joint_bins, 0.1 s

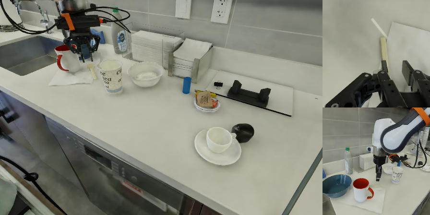R joints 15 12 6 -127 -2 139 -28, 512 197 85, 0 1 -100, -77 63 1, 29. Camera 66 -431 398, 66 40 -63, 51 -86 0

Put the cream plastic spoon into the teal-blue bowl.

128 128 128 127 128 129 128 87
